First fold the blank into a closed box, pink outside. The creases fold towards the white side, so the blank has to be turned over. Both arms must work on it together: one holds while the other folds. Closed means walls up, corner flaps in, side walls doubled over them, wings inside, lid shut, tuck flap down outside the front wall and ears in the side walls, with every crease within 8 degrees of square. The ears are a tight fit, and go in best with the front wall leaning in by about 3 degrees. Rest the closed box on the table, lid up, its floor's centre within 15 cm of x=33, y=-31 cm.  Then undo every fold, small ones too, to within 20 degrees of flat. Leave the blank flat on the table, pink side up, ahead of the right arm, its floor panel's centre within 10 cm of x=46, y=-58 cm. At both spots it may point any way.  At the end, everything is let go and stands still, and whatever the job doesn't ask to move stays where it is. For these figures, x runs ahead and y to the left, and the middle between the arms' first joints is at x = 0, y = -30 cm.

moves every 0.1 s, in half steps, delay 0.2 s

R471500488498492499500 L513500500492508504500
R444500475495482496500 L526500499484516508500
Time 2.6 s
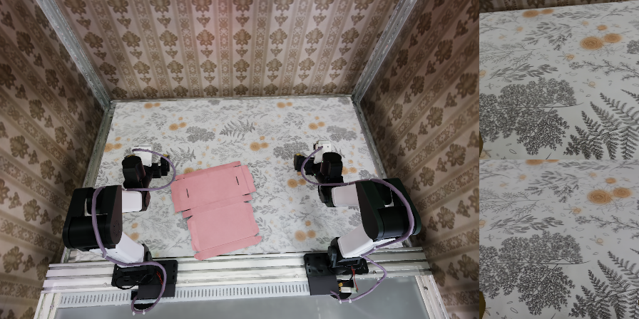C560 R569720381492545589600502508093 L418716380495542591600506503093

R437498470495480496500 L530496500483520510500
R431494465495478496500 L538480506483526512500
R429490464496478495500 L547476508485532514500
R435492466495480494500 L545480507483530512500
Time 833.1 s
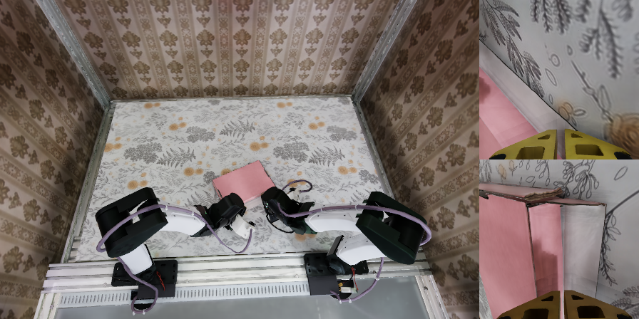C560 R522730342470571564531571436000 L504735334547575547449566445000

R482490527 L447558465483500530500
R477484528502496504500 L447558465483500530500
R475482523504494505500 L447558465483500530500
R476480519504494505500 L447558465483500530500
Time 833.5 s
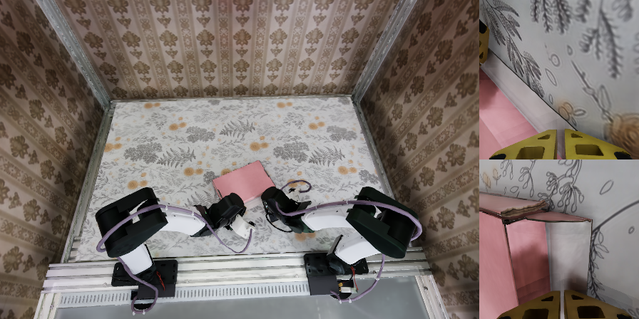C560 R522734344472573563532569435000 L504735334547575547449566445000

R479476514504494505500 L447558465483500530500
R481472516502496504500 L447558465483500530500
R481466516502496504500 L447558465483502530500
R484464515 L447560465483502530500
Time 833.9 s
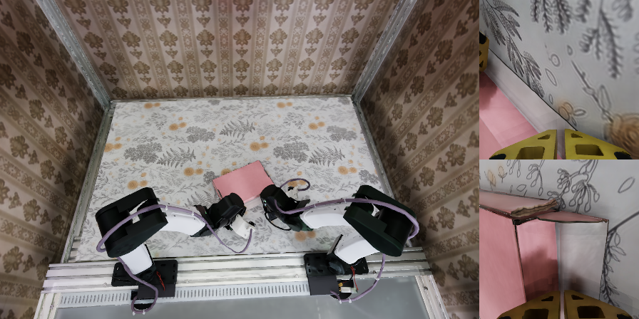C560 R521733345471572563532569435000 L504735334547575547449566445000

R486464512 L447558465483500530500
R485458514 L447558465483500530500
R484454515502496504500 L447558465483500530500
R484454515504496505500 L447558465483500530500
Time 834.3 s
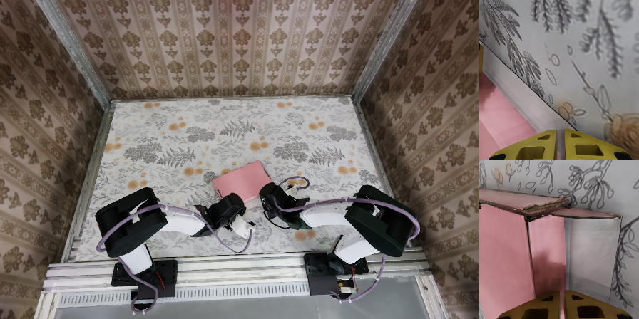C560 R521731345472572563532569435000 L504735334546575547449566445000

R485460514504496505500 L447558465483500530500
R485464514504496505500 L447558465483502530500
R486468512504496505500 L447558465483500530500
R486468512504496505500 L447558465483500530500
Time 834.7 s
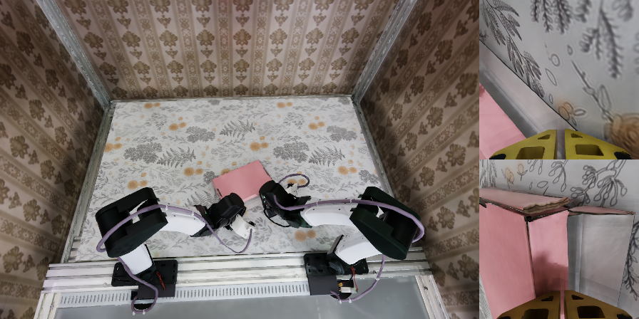C560 R520730346471572563532569435000 L504735334546575547449566445000

R486468512505496504500 L447560465483502530500
R486468512505496504500 L447558465483500530500
R486472512504496505500 L447558465483500530500
R488478509504498505500 L447558465483502530500
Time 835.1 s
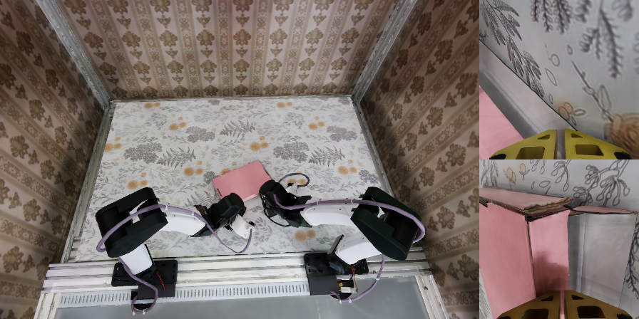C560 R520729346471573562532569435000 L504735334546575547449566445000

R491486506 L447558465483502530500
R492492504 L448560463481502528500
R493496502 L448558463481502528500
R494496501 L448558463481502528500
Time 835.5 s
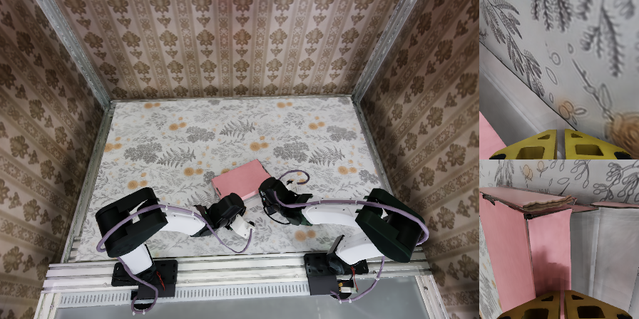C560 R519726347470572563532570436000 L504735334546575547449566445000

R494498501 L448558463481502528500
R496498502 L448560463481502528500
R496498502 L448560463481502528500
R497498500 L448560463481502528500
L448558463481502528500
L448558463481502528500
L448560463481502528500
L448558463481502528500
L448558463481502528500
L448560463481502528500
R495490504503498502500 L448560463481502528500
R494482505503496502500 L448560463481502528500
R493476510505492504500 L448558463481502528500
R492468511508490503500 L448558463481502528500
R494470511508492503500 L448560463481502528500
